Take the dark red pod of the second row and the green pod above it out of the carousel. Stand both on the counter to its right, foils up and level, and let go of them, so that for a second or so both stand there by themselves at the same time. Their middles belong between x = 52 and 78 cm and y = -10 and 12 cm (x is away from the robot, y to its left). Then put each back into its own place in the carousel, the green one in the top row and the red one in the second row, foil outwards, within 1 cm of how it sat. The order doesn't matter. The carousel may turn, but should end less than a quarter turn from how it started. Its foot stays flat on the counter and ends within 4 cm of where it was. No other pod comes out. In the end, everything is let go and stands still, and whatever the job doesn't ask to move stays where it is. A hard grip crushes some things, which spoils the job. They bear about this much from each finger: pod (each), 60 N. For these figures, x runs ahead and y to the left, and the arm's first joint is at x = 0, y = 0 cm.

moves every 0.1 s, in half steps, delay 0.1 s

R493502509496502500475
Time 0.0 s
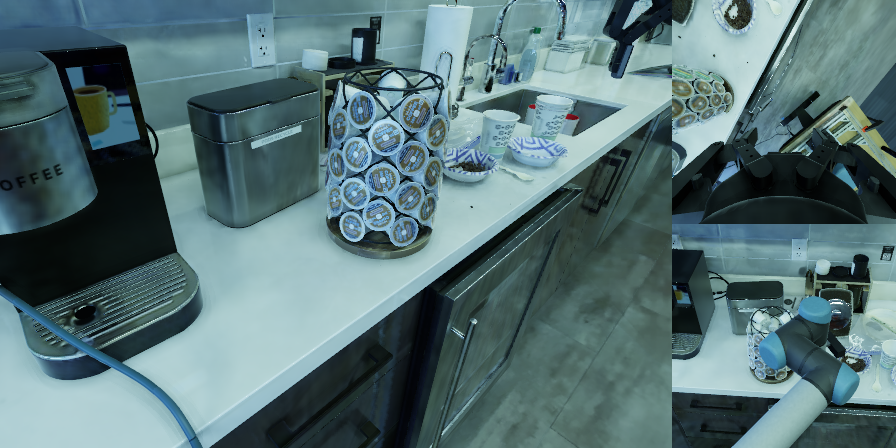C532 R598526373500600497596499472085

R484506516492504502475
R478508522488504503478
R478510522487504505493
R478508522486504504500
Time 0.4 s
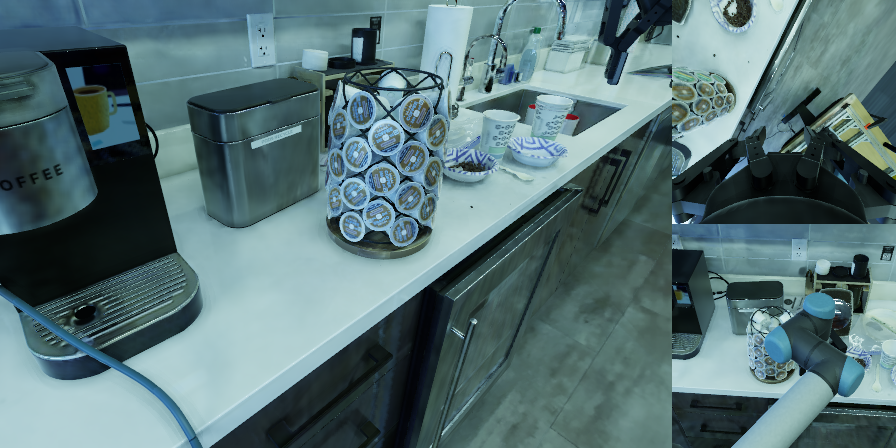C532 R595526376499600493595499470060

R478510522486504504500
R481506516489504502500
R484508516490504503500
R482508517490504503500
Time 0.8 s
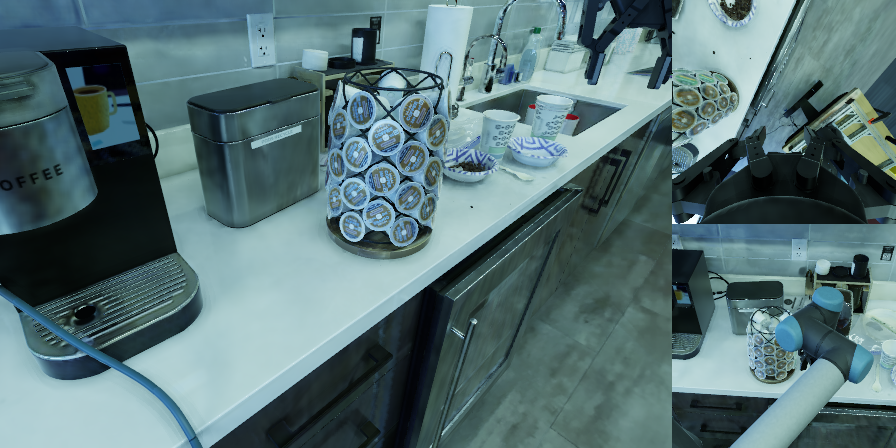C532 R591527380496599485595499468060

R479510524488504503500
R479508524488504503500
R479508524488504503500
R478508522488504503500
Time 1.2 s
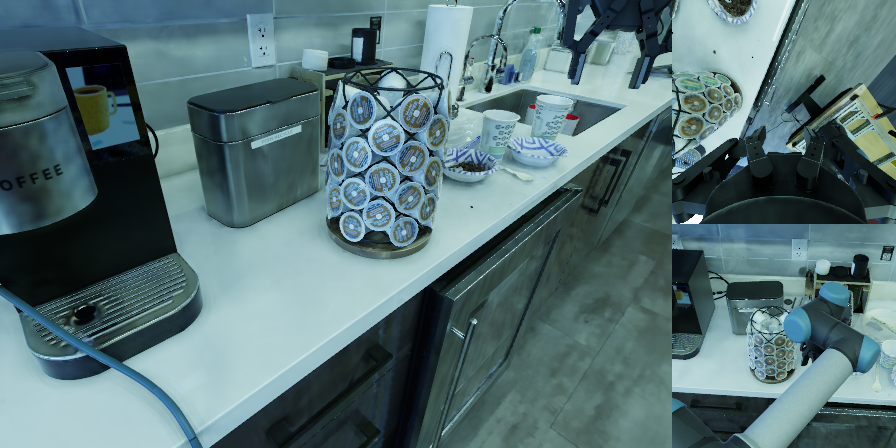C532 R588529385494598480594498466060

R479508519488502503500
R482508520489502504500
R483508522489504504500
R479508524488504503500
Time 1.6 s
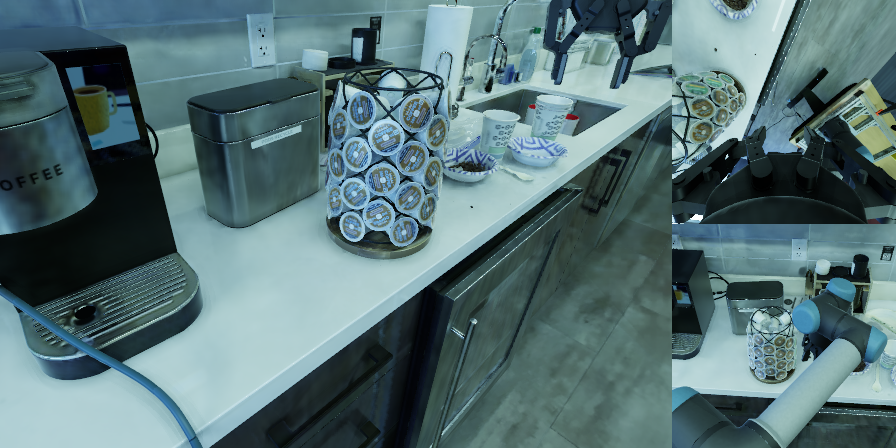C532 R585530389492596473593498464060

R479508524488504503500
R479508524488504503500
R481508523488504503500
R481508523488504503500
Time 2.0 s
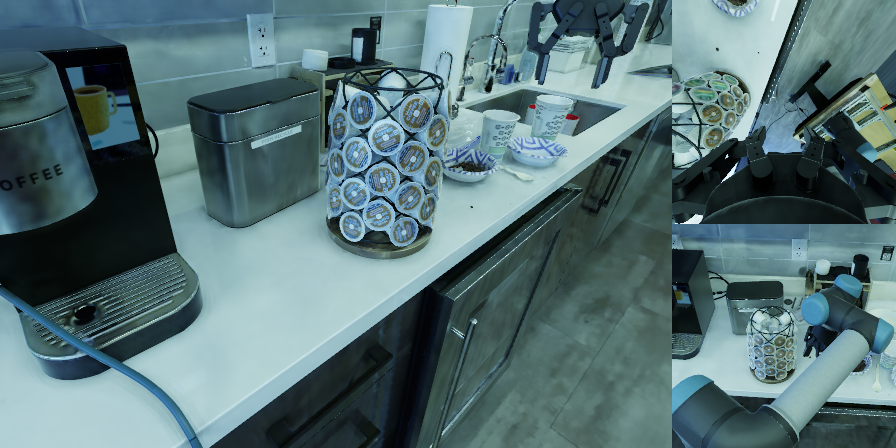C532 R581531394489593466592497461060

R481510523488504503500
R479510524489504504500
R479508524488504503500
R479508524488504503500
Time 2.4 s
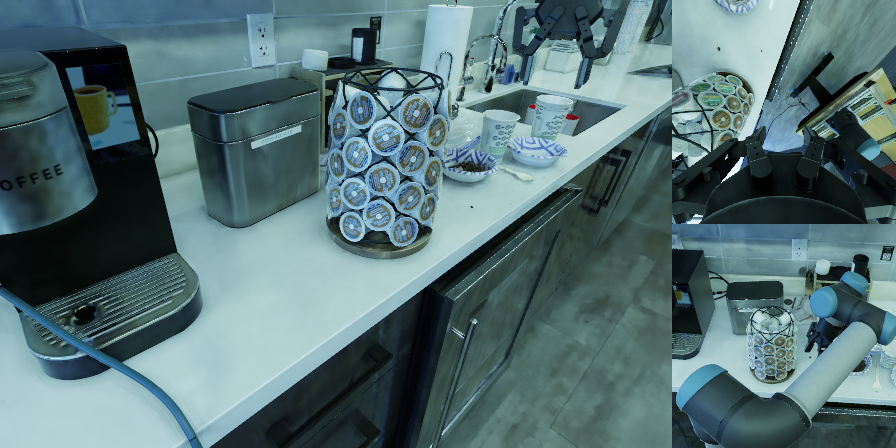C532 R578532398487591461591496460060

R479508524488504503500
R479508524489504504500
R479508524488504503500
R488506514491502501500
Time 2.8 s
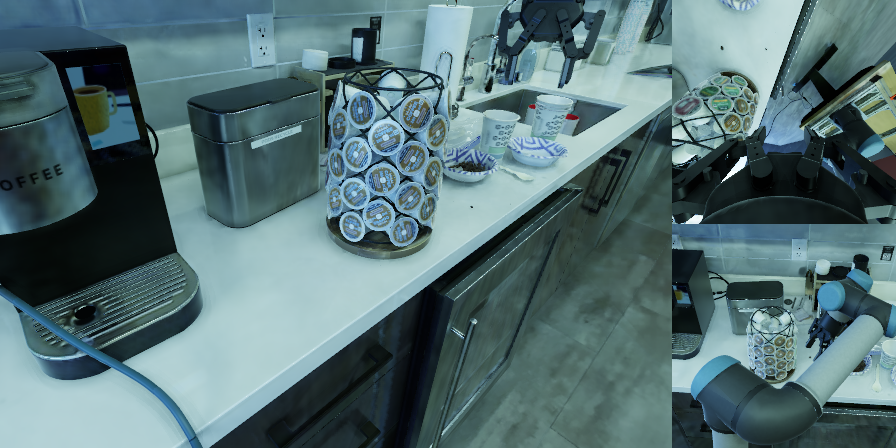C532 R574533403483588455590495457060

R486506515491502501500
R484506516490502503500
R479508524489504504500
R481510523488504503500
